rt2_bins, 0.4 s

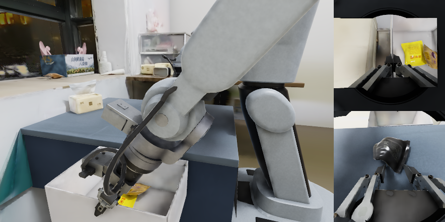R 322 122 15, 2 67 -74, 100 -3 0, 50. L 365 524 -46, 56 1 -83, 1 -100 0, 3. Camera 132 790 272, 28 -92 -28, -96 -29 0

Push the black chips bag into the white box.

0 130 174 128 135 127 128 128 128 128 128 128 128 128 255
